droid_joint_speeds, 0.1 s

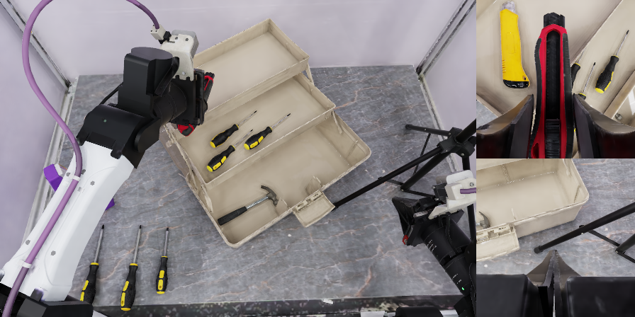R joints 0 28 40 -31 -12 -4, 229 -265 246, 92 22 -31, 23 -97 0, 0. L joints -23 97 102 -39 0 -7, 435 118 297, 76 -33 -56, -32 -94 11, 36. Camera 28 37 842, 45 0 -89, -3 -100 -1

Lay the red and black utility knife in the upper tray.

[0.00, 0.00, 0.00, 0.00, 0.00, 0.00, 1.00, 0.04, 0.51, 0.51, -0.01, 0.04, 0.03, 1.00]
